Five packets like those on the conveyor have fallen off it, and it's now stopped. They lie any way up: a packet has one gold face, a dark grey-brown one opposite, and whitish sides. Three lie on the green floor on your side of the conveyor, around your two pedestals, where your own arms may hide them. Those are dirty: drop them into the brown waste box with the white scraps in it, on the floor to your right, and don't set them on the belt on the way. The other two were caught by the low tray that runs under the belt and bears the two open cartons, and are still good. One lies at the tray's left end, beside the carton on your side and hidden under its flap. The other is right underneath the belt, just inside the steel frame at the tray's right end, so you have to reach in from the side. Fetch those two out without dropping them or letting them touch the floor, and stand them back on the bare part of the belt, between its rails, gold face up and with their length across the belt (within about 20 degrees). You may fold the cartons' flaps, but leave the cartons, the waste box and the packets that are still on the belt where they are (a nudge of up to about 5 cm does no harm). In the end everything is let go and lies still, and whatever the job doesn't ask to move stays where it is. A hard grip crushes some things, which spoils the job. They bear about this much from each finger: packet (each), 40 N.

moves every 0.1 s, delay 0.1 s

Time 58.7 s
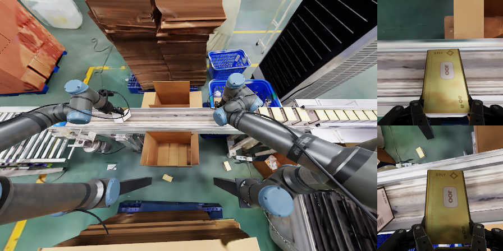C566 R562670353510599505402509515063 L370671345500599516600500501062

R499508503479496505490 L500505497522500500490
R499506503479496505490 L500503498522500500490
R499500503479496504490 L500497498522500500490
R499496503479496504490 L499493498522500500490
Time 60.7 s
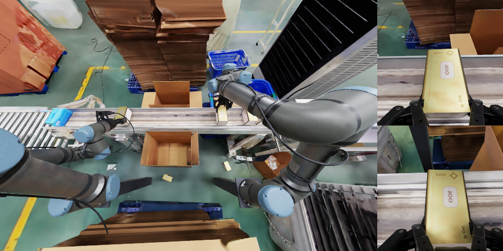C566 R561680355501586449400501501063 L370680344500572569600500500062

R500503501 L500503499
R500504501 L500503499
R500503501 L500503499
R499504501 L500502499501500500490
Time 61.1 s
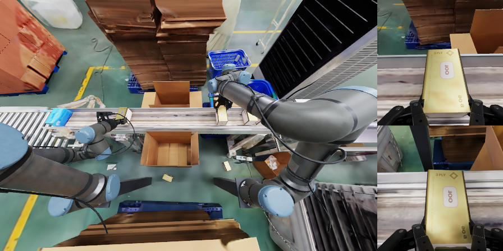C566 R561681355501585448400501500063 L370681344500572570600500500062

R500504500499500500490 L500502499
R500504500 L500503500
R500503500 L499503500
R499503501 L499503499501500500490
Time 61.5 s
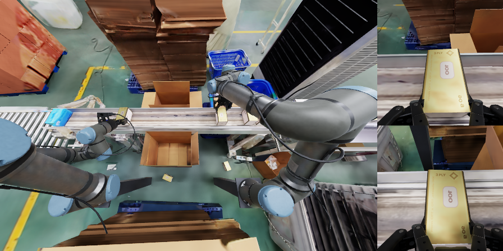C566 R561682355501585447400501500063 L370682344500571570600500500062

R499503501499500501490 L499502499
R499503501 L500501499
hold
hold
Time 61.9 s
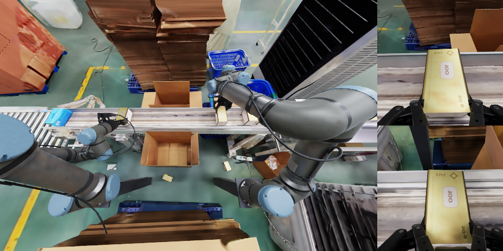C566 R561683355501584446400501500063 L370683344500571571600500500062

hold
hold
R500500501500500500525 L500499500501500500526
R500500501500500500525 L500500500501500500526
R500500500500500500525 L500500500501500500526
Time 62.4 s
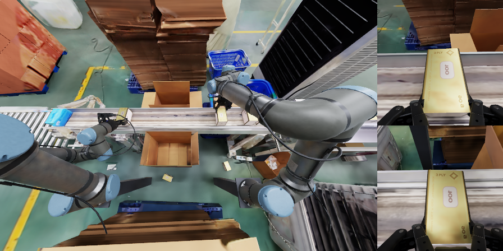C566 R561683355501584446400501500063 L370683344500571571600500500062

R500500500500500500520 L500502500499500500520
R500500500500500500507 L500501500499500500507
hold
L500498501
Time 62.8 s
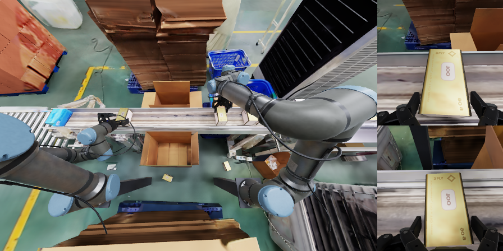C566 R561683355501584446400501500088 L370683344500571570600500500087

hold
hold
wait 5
R500495503 L500496495
R500490506 L500492491
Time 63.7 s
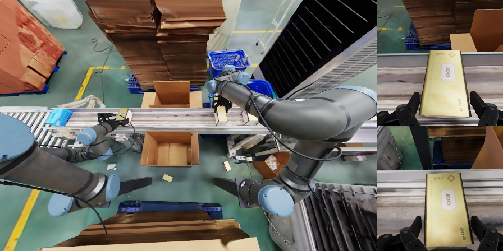C566 R561683355501584446400501500088 L370683344500571571600500500087

R500486508 L500489487
R501486508 L499489488
R501486509 L499489488
R501487509 L499489488
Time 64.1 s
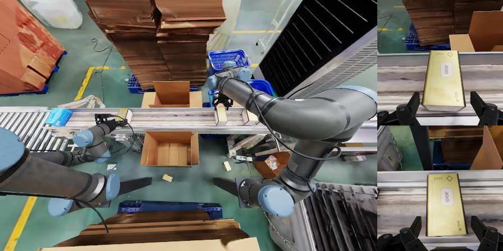C566 R561679357500584447400500500088 L371679340500571571600500500087

R500489508 L500490489
R500489507 L500490488
R500488508 L499490488
R501486508 L499489487
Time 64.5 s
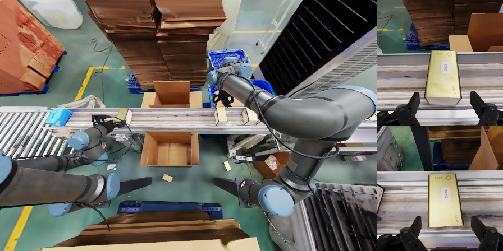C566 R561674361500584447400500500088 L371675337500571571600500500087

R501486508 L499489488
R501487508 L500489487
R500487509 L499490487
R500489508 L499491489
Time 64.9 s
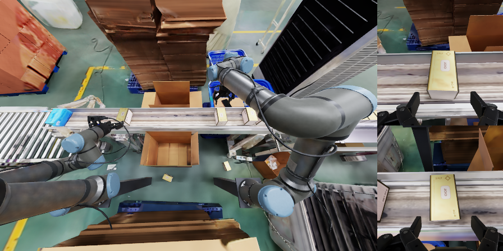C566 R561668364500585447400500500088 L370670332500571571600500500087

R500493504 L499495493
R501498501 L500499497
hold
hold
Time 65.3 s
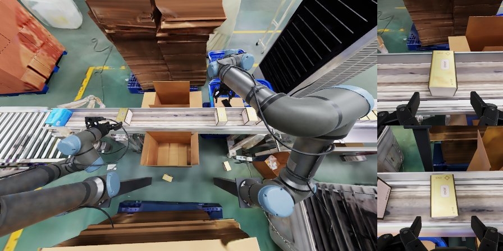C566 R561666366500585447400500500088 L370668330500570571600500500087

hold
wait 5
R507500499500501499500
R529499495499505497500
R560498489497512494500
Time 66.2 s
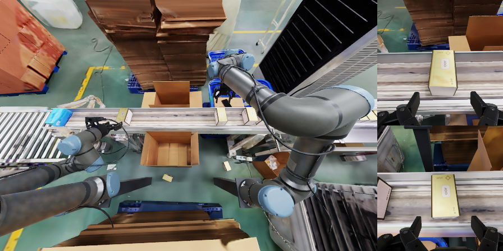C566 R563666365501584446400501501088 L370669329500571571600500500087

R591495479495518492500
R613493465493524489500
R629492447492527488500
R636490428490531487500
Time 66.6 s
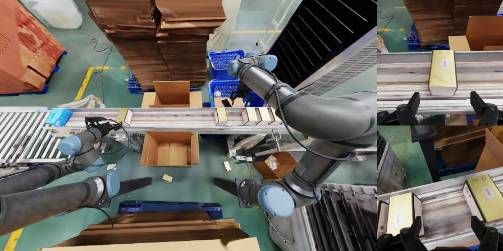C566 R596665356497580441404513523088 L370669329500571571600500500087

R588493448493520492500
R584492436491521491500
R588492416489524490500
R578493424491522491500
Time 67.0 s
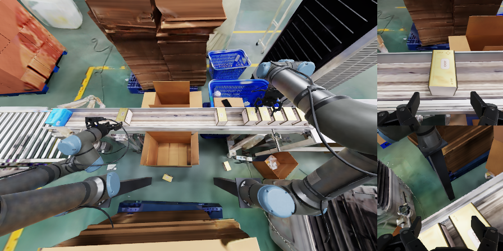C566 R633663334488574434417529548088 L370669329500571571600500500087

R565492417491522492500
R561490401489524492500
R553491411490521493500
R539491413490520494500
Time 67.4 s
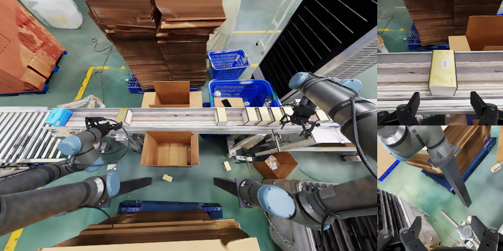C566 R657660304476568430436543563088 L370669329500571571600500500087

R530492405489521495500
R531489374485527494500
R515490390487522495500
R505491410489518496500
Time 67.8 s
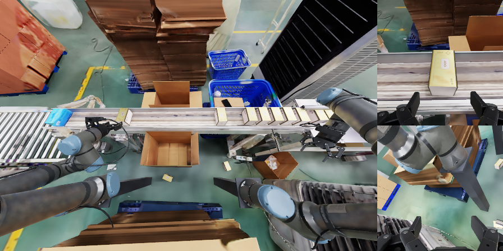C566 R671657263459558429461559571088 L370669329500571571600500500087

R499493433492514498500
R497496460495509499500
R498498483498504500500
R499499496
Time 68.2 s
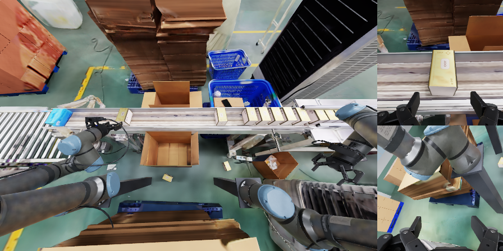C566 R671655241450552431474566570088 L370669329500571571600500500087

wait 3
R501503502500501499500
R503513506499504498500
R507530512499508497500
R510547517498512496500
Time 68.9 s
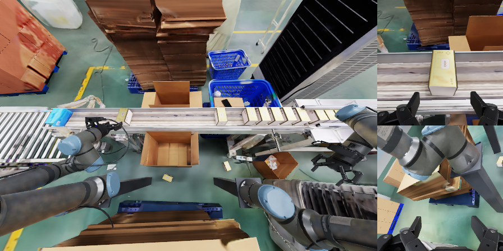C566 R671656241449553432476567570088 L370669329500571571600500500087

R512564521498516495500
R513579523497520494500
R513594523497523493500
R511606521495526493500
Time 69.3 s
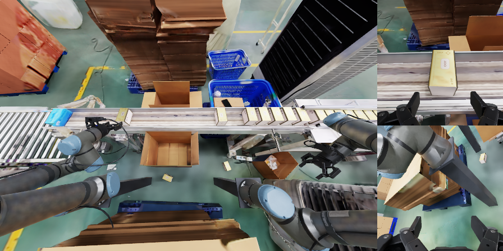C566 R676681249439555443496570571088 L370669329500571571600500500087

R507617518494528494500
R501626513493530495500
R494632507493531495500
R486635501492532496500
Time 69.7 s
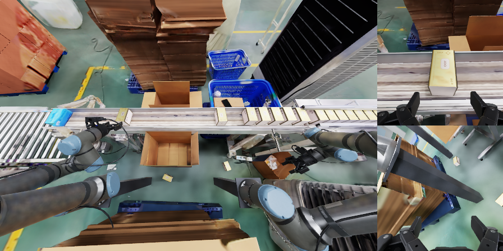C566 R678724255426557463526574562088 L370669329500571571600500500087

R477635495491533497500
R467632490491533498500
R457626485491533499500
R449617482491532501500
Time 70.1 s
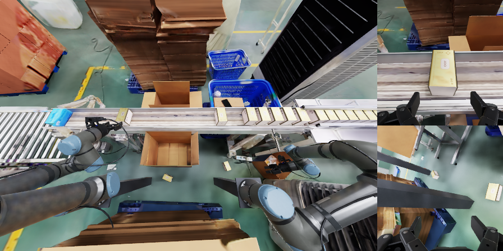C566 R669772253419557490550578538088 L370669329500571571600500500087

R442606481491531502500
R437594481492529503500
R434581481493527504500
R435568482494524504500
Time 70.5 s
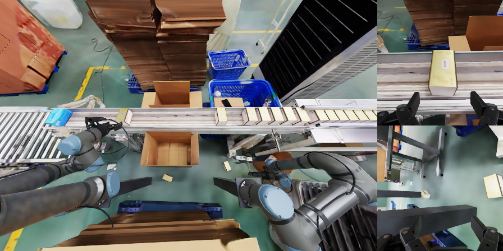C566 R648810246418556515557582508088 L370669329500571571600500500087

R437555485494522504500
R443543488495518504500
R452532491496515504500
R464521493498511503500
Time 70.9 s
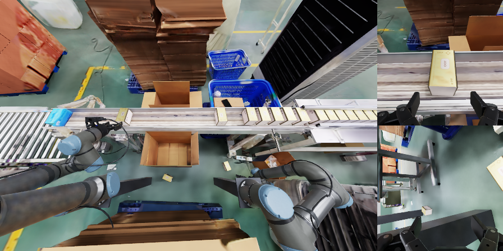C566 R627829241422553533553584488088 L370669329500571571600500500087

R478512496498507502500
R490505498499503501500
R498502500
hold
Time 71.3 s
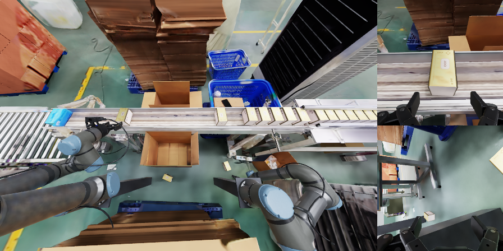C566 R619833239424552538549585482088 L370669329500571571600500500087

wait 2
R501509500500497498500
R507532503499491491500
R516563508498482482500
R525587517498475474500
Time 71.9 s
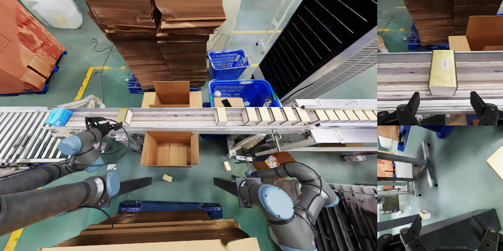C566 R620837240424555535553583483088 L370669329500571571600500500087

R530597526500471469500
R532595536504470465500
R528584544507473466500
R522566546509477469500
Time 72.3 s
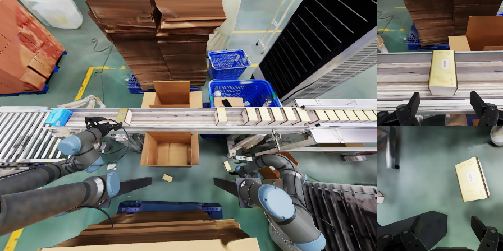C566 R632874251446584511584553511088 L370669329500571571600500500087

R514546541509483476500
R508526527507489485500
R503511513503495494500
R501502503
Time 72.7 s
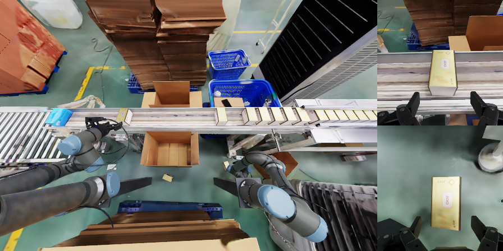C566 R637890264469594511591526533088 L370669329500571571600500500087

hold
hold
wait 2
L487499501501496501500
L452497502501487505500
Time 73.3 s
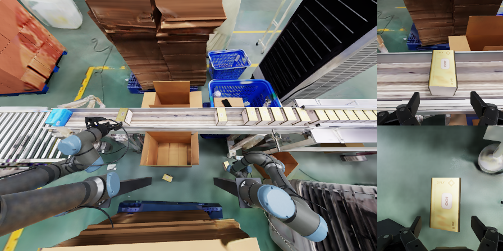C566 R637890264469594511590526534088 L370669329500571571600500500087

L404494498501474510500
L362490485500462514500
L338484463499454517500
L391488469499468511500
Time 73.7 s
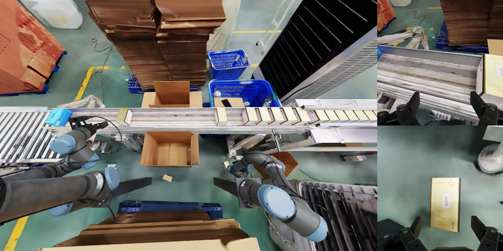C566 R637890264469594511590526534088 L334666326467568565593513534087

L395486451498467512500
L395483433497464512500
L408484439497469511500
L430484438497473509500
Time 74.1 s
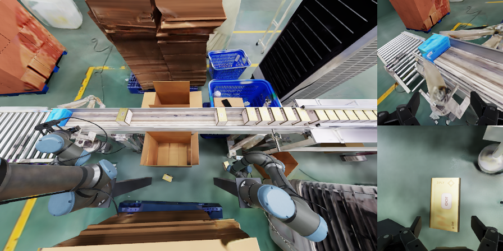C566 R637890264469594511591526534088 L293661306432562539565527571087

L445486441498476508500
L446486437498475507500
L477493471499489503500
L494497493
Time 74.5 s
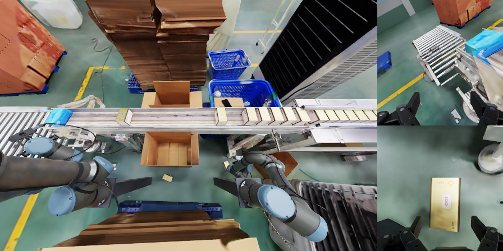C566 R637890264469594511591526534088 L274657286419556516540534585087

L499498501
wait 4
L496505498499499499500
L485521492498496494500
L471544483496492488500
L459567471495488481500
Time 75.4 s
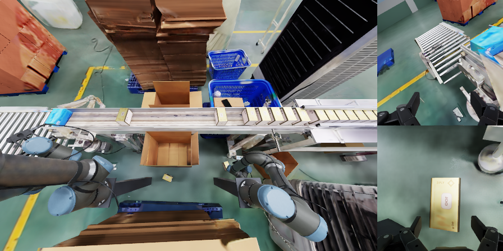C566 R637890264469594511591526534088 L270660284420559512538535586087

L456586460494485476500
L458599448495483473500
L468607441496482471500
L480608437499481471500
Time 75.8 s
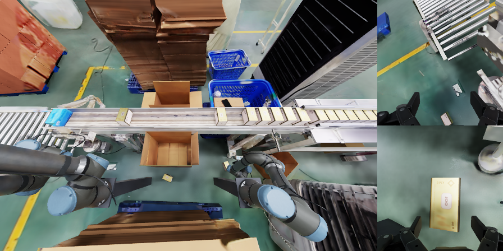C566 R637890264469594511591526534088 L255691269440580494531530590087

L493602439500481472500
L502589446502483476500
L508569458502487481500
L508544474502492488500
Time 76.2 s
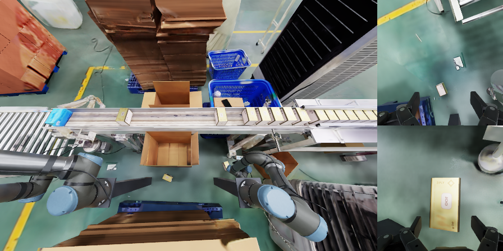C566 R637890264469594511591526534088 L252726248472595485519521596087

L505520489501496495500
L502506498
hold
L502502500
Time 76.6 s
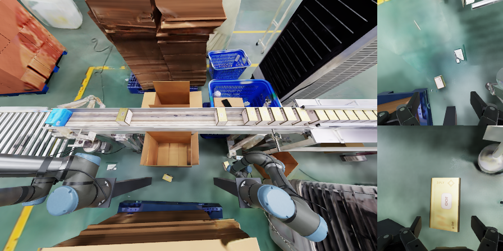C566 R637890264469594511591526534088 L253733243479597485515518597087

L502502500
L502501500
hold
hold
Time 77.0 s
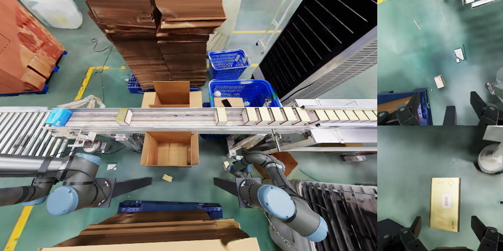C566 R637890264469594511590526534088 L254733243480597485515518597087

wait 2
L497503498
L491511495500499499500
L482525489500498497500
L475539483500497496500
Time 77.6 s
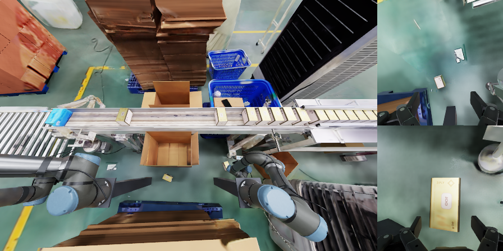C566 R637890264469594511590526534088 L252736242480597485515518597087

L470554477501496495500
L468568471501494494500
L469581465502493493500
L474593460502493492500
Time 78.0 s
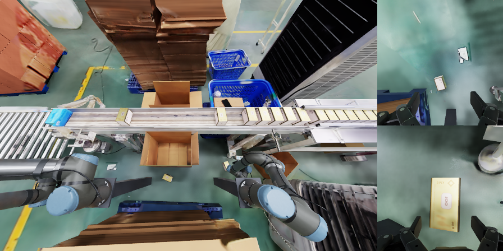C566 R637890264469594511590526534088 L241756233488598485510516598087

L482604456503493492500
L492613455503492491500
L505620455503491491500
L517623458504491491500
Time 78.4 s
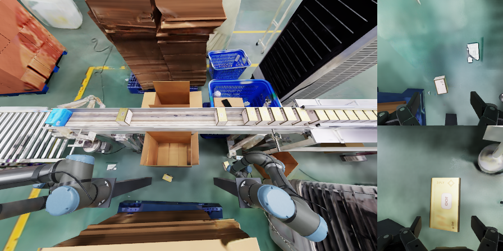C566 R637890264469594511590526534088 L236794218499599488502512599087

L530623463504492492500
L540620469505492492500
L550614477505492493500
L556606485505492493500
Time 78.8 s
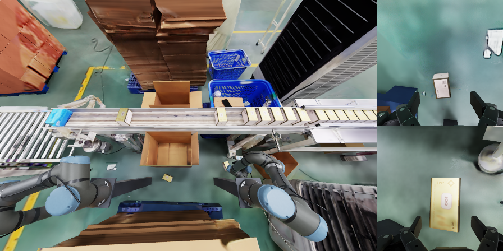C566 R637890264469594511590526534088 L246838205510599493492507599087

L559595493504493494500
L557582499504494495500
L553568503504494496500
L546554506504495496500
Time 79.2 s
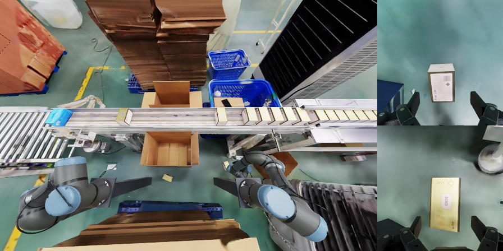C566 R637890264469594511590526534088 L264868202517599499485503599087

L536539506503496497500
L522523505502498498500
L510510502
L502502501
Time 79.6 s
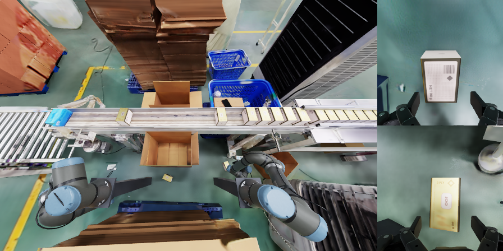C566 R637890264469594511590526534088 L279884204520598504480500598087

hold
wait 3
R499506501 L500506499
R498511502 L502512498
R496516503 L503517497
